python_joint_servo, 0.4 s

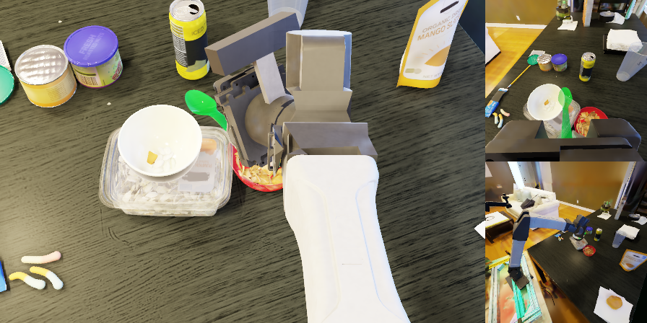R joints -26 118 96 -19 -30 -20, 517 -167 208, 81 17 -56, 18 -98 -4, 16. Camera 147 -3 788, 49 -22 -84, -42 -91 0
arm.servo_j([-0.445, 2.052, 1.676, -0.334, -0.524, -0.356])
arm.gripper.move(0.016)

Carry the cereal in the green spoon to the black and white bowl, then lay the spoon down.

arm.servo_j([-0.424, 1.782, 1.299, -0.113, -0.308, -0.201])
arm.gripper.move(0.000)
